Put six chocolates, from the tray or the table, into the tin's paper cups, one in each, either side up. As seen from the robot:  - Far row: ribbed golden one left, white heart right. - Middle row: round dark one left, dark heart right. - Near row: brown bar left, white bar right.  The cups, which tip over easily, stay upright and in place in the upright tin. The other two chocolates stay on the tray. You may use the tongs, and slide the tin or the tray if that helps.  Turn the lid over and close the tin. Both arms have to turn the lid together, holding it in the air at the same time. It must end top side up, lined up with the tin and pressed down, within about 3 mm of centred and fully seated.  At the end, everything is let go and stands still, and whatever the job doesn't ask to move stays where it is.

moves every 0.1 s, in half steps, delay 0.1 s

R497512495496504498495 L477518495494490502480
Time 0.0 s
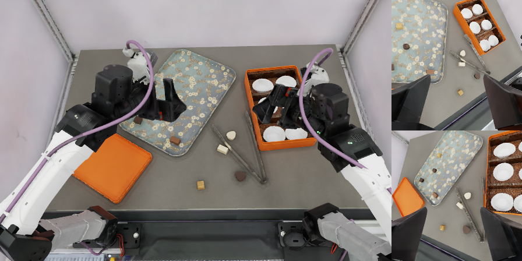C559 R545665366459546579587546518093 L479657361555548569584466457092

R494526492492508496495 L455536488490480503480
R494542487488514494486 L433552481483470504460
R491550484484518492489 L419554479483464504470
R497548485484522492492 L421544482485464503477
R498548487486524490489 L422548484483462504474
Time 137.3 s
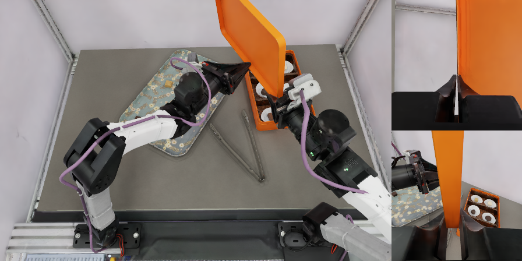C559 R544647367459503591590483541017 L534654391565488575479402502002

R544424496534490444490 L544420500536492443499
R544422496534490444490 L542418497536492443499
R541424496534488444490 L539422497534490444499
R538428495532486445490 L535428497531488444499
R537430496532486445490 L532432497531488444499
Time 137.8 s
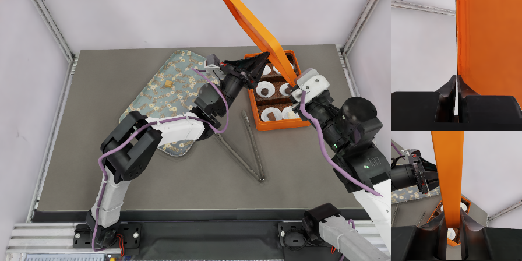C559 R555638367459505591577449538017 L546645392553457573449415488002

R534430496531484446490 L530438498530488445499
R532430497531484446490 L527444500527488444499
R525438497527484452490 L521452502521490451499
R519446496525484455490 L518462502519490457499
R507458495520488469490 L506476501512492472499
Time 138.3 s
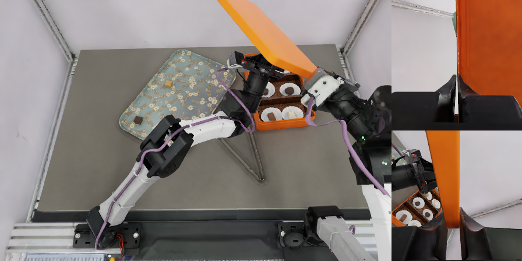C559 R564629367457506590556423532017 L556635393531431566424440473002

R495470496515490482490 L497488502507492485499
R492480499509492491490 L493498505502494496499
R492478499509494496490 L493496505
R493480500508496497490 L495496506
R493482500508496497490 L497498507
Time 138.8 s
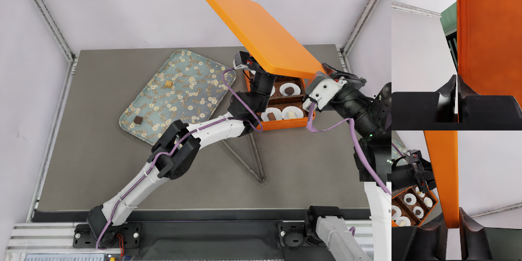C559 R565627366455507589547417530017 L557633392523426563420449470002

R496482501506496498490 L497500507
R496486501506498498490 L499504506
R496488501 L502506506
R498490501 L505508504
R498490501 L507508503
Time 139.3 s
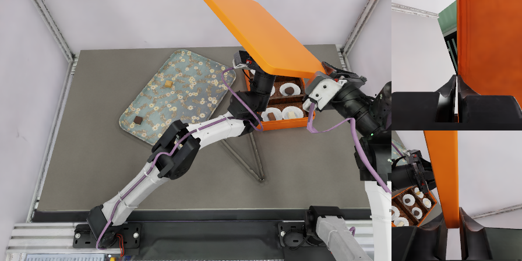C559 R565626366454506588546416530017 L556632392522425563420450468002

R498490501 L507508503
R500490500 L505508504
R500490500 L505508504
R500492500 L507508503
R500492500 L507508503
R500492500 L507508503
R500492500 L507506503
R500492500 L507506503
R500492500 L507506503
R500492500 L507506503
R500492500 L506506501
R500494500 L506506501
R500494500 L504506502
R500494500 L504506502
R501496502 L504506502
L504506502
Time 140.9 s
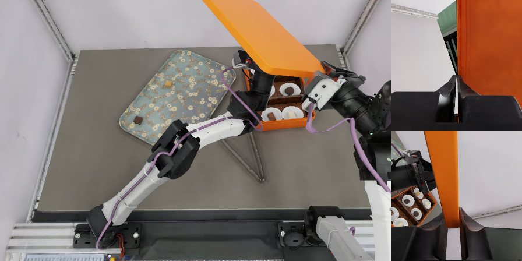C559 R564626367453506588545416530017 L556631392521425563419450468002

L506506501500500503540
L506506501500500503540
L504504499498500501536
R503518498491500501490 L494492492502502496506
R503528498486500500490 L485478486504502492500
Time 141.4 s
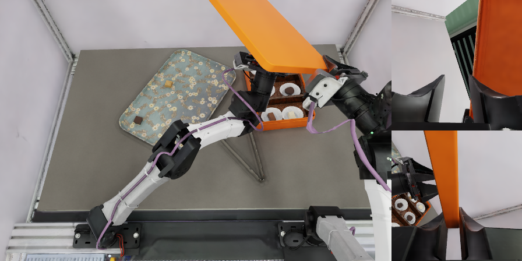C559 R564622367453500588545414524017 L558636395525428565423445469042

R502530499486500500490 L482476485506502491500
R502528499486500500490 L482472485507502490500
R503524498488500501490 L481466484506502488500
R513498505493500500490 L482466485507502490500
R521470512 L486470488506502491500
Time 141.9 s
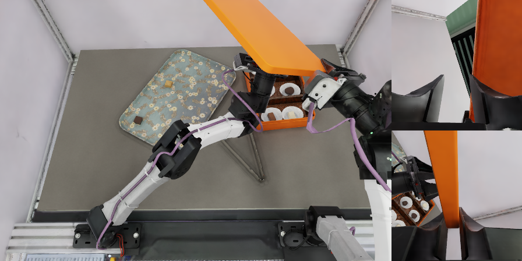C559 R564625367453504588545416529017 L558636394525428565423445469044

R535454532500500497490 L489474491504502492500
R540454553 L491476491504502495500
R533478553499496496490 L494478495
R530510560500498490490 L480492502500500507500
R525522560504498485490 L465506513497500517500
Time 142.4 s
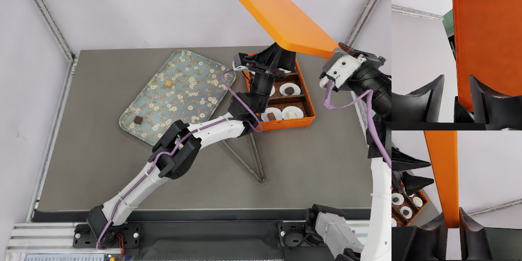C559 R573619374457506590547416529017 L557635394523427564421447468044

R521518551509498481490 L460514516495498521500
R525530553512500479490 L439522518496498525500
R529548558511504478490 L425534526495496531500
R526554555511504480490 L434550525491496533500
R526562555509504479490 L428548516493496535500
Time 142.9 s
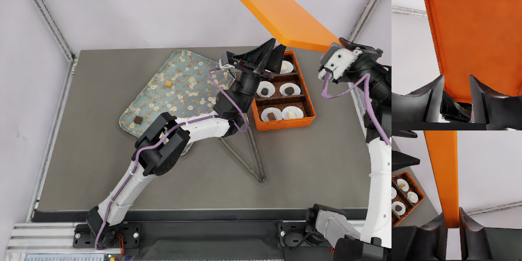C559 R577626383457510590541413528017 L549638395535434567430434471044

R530564552514508478490 L427544505494498536500
R527554545514508478490 L436546499494498536500
R526562540515510477490 L432542494495496538500
R525564539518510477490 L426546496493494542500
R521558534519510479490 L437558498490494541500
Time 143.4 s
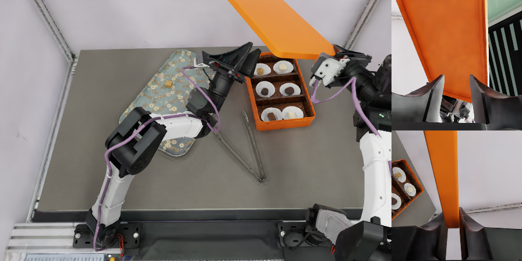C559 R581640391461512591534410526017 L534642394545444569444422473044

R520564532519510479490 L436562499488494545500
R519562531523510477490 L433566498487494548500
R516552526523508477490 L443574499486494546500
R513558525523508477490 L436574499486494549500
R511556526524508475490 L433576498487494551500
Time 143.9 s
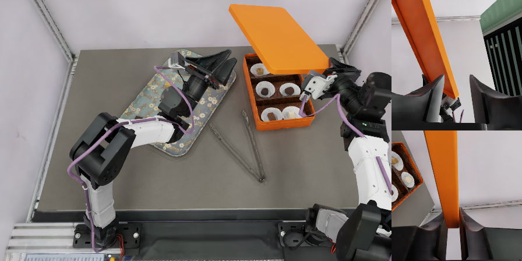C559 R585656395466511593526406521017 L520646391555456571462411475044

R507548524524508478490 L440584498483494549500
R507556524523510477490 L433586498484492550500
R509554523524510475490 L432588497483494552500
R508544519525510477490 L440594498481494550500
R511550519521510478490 L431594500481494550500
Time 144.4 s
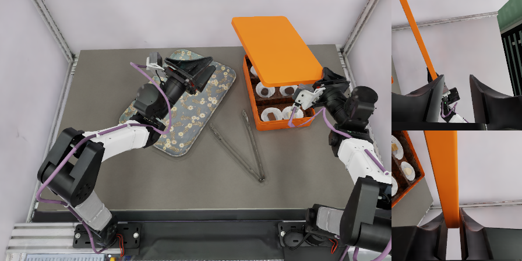C559 R587672399470510595518403515017 L506650388561472574483404478044

R511548519520510476490 L429596496481494553500
R509536516518508477490 L436600496480494551500
R509546516515510477490 L429600496480494551500
R506544513513510476490 L432600494479494549500
R506544513513508476490 L432606494477494548500
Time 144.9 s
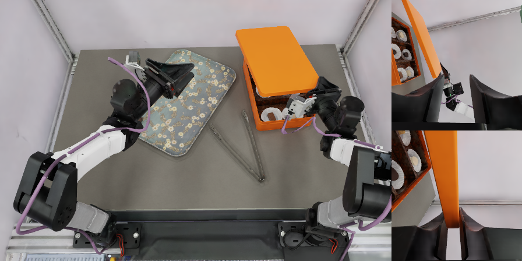C559 R589686403476510596509401513017 L493654386564488576505402481044

R505528507512506482490 L452598497479494539500
R505518504510506483490 L462592498480496534500
R501508502511504485490 L466588500480498531500
R501512502510504486490 L460584502482496530500
R498518501505504487490 L460572502485494528500
